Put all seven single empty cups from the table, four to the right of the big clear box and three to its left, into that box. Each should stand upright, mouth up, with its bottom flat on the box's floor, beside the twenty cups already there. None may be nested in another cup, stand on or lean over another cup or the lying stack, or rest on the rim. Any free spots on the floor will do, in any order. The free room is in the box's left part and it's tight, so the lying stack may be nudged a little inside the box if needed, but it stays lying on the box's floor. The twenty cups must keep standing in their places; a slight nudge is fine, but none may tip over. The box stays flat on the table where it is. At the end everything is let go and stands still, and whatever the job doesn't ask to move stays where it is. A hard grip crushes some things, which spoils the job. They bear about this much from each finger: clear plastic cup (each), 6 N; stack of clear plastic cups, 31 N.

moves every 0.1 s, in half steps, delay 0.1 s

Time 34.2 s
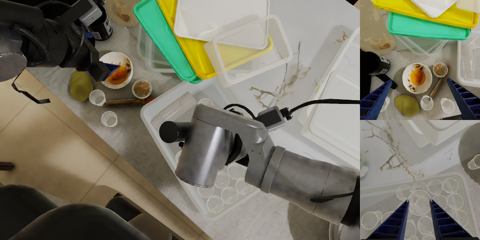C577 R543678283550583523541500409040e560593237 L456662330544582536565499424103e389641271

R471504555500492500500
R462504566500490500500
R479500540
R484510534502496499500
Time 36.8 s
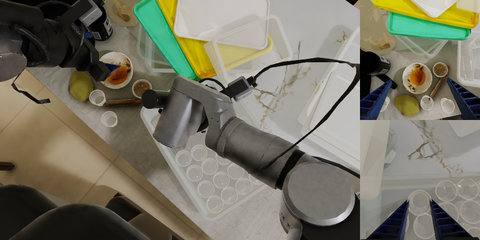C577 R532693302547584528551500414040e544602245 L456662330544582536565499424103e389641271

R500516500
R500516500
R500516500
R502510499
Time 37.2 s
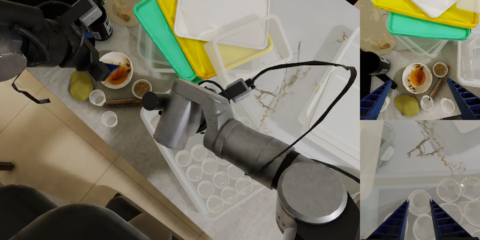C577 R532696302547584528551500414040e543604245 L456662330544582536565499424103e389641271

R502504499500500500507
R500500500500500500507
R500500500500500500505
hold
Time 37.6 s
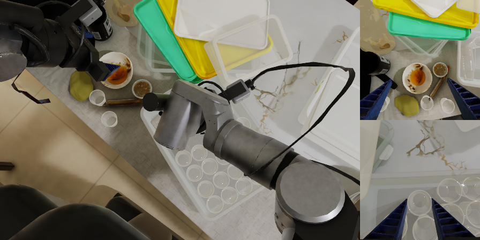C577 R532696302547584528551500414046e543604244 L456662330544582536565499424103e389641271

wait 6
R503482498
R504464495
R525446479502500499513
R543440460500498500513
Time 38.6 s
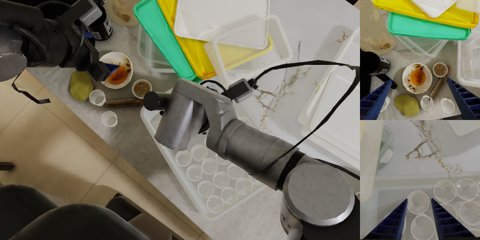C577 R534690300547583528551500414051e548601243 L456662330544582536565499424103e389641271

R554458450500502500508
R547480452501506502500
R546494450499508503500e552504459
R550498448498512504500e551510457
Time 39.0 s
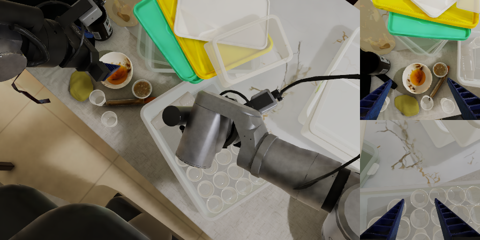C577 R546685290548584526547500412059e559596236 L456662330544582536565499424103e389641271

R547500448499518506500
R547500452499520506500
R549500451499520506500
R549498451499522506500
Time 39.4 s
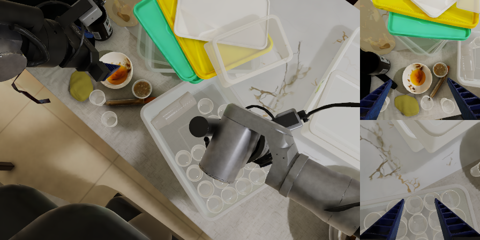C577 R556685280549585519535501406059e568596228 L456662330544582536565499424103e389641271

R546500450499520506500
R547500452499520506500
R548500449499522506500
R547500452499524506500e529504450
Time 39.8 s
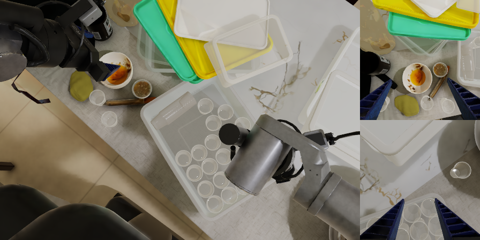C577 R567685269548587510520501402059e575595218 L456662330544582536565499424103e389641271

R547500452499522506500e527506446
R551500450499522506500
R549500451499520506500
R544504457499518506500
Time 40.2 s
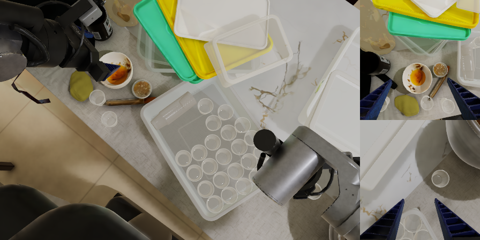C577 R577685259545589502503500400059e580594209 L456662330544582536565499424103e389641271

R536508464501514504500
R529508471499510503500
R525506476499508503500
R520506482499508503500
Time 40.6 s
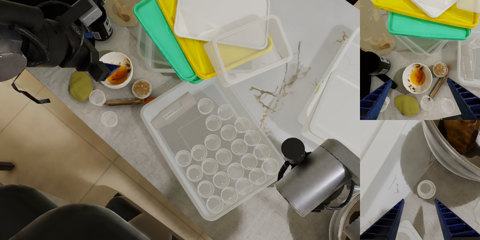C577 R583686253543590498496500400059e583593202 L456662330544582536565499424103e389641271

R514502488
R508506495
R508510495
R510512493
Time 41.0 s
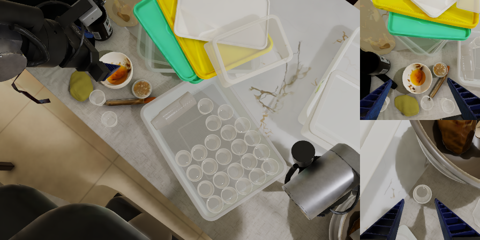C577 R585688251542591497493500400059e583593200 L456662330544582536565499424103e389641271

R509512492
R507512493
R507510493
R505506497
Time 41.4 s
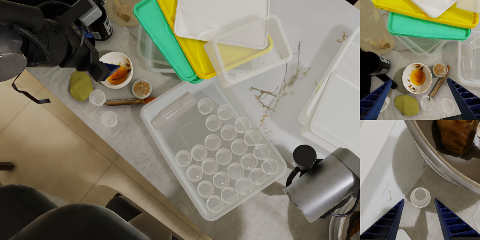C577 R587690250542591497493500400059e583594199 L456662330544582536565499424103e389641271

R503502498e501510494
hold
hold
hold
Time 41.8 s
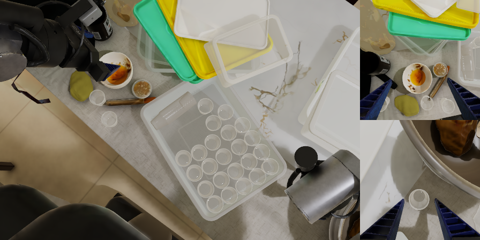C577 R587690249542591497493500400059e583595198 L456662330544582536565499424103e389641271

hold
R501508502
R501518502
R499528498
R499532498
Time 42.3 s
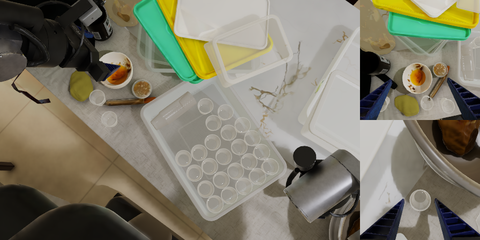C577 R587693250543590497494500400059e583597199 L456662330544582536565499424103e389641271

R499526498
R501518497
R501510497500502500478
R499504498500502500478
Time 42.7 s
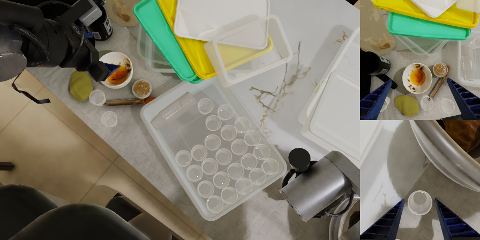C577 R587697249543590497493500400051e583599199 L456662330544582536565499424103e389641271

R500502500500502500487
hold
hold
hold
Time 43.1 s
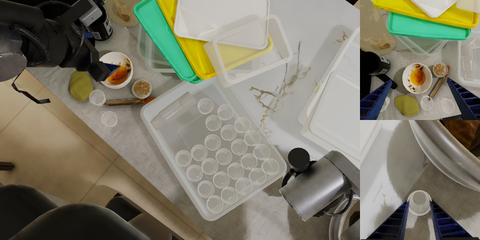C577 R587697249543590497493500400040e583598199 L456662330544582536565499424103e389641271

R500480500
R500462500
R501438504
R499426503
R501424504
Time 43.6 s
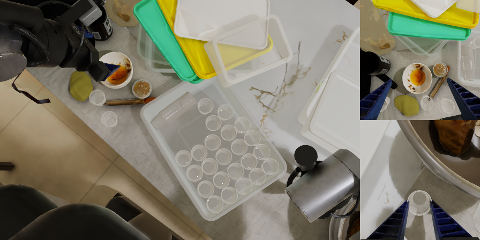C577 R587687249542591495492499400040e584594198 L456662330544582536565499424103e389641271

R499432506
R499460506e502492489
R501486504e502504492
hold
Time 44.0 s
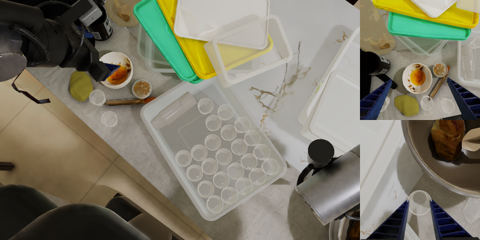C577 R587678249543590496492500400040e584590196 L456662330544582536565499424103e389641271

hold
hold
R479500509500492500500
R462500518500484500500
R443498526500476500500
